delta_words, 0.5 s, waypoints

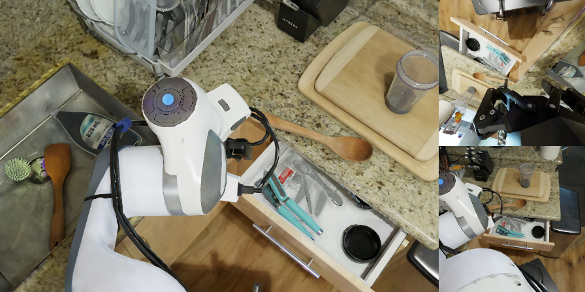R -5 809 394, 16 95 25, -97 12 19, 88. Camera 1199, 0 89 45, 100 0 0

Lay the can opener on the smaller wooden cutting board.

R right 15 down 24 away 5 tipaway 1 cw 14 tipleft 1 close 5
